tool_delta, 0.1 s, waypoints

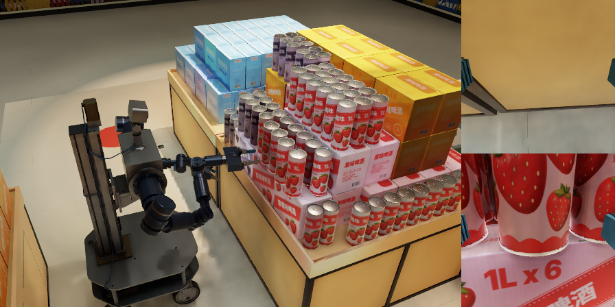R 128 1200 1728, 98 -1 18, 18 1 -98, 90. L -97 1670 2178, 72 65 25, 34 -1 -94, 92. Base. Camera 1241, 0 56 83, 100 0 0

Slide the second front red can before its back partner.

R500497520500500500499 L499499501500500500500 B499499500
